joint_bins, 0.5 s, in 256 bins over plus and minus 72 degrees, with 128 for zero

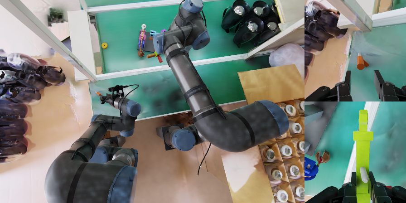R joints -81 -98 -97 -78 105 82, 531 -220 231, -7 25 -97, -97 -26 0, 18. L joints -107 -94 -152 -3 134 -13, 349 181 86, 45 58 -68, 21 -80 -56, 36. Camera 140 -14 994, 13 -11 -99, -18 -98 8

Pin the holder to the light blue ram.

128 128 128 128 128 128 0 129 125 128 132 128 130 103
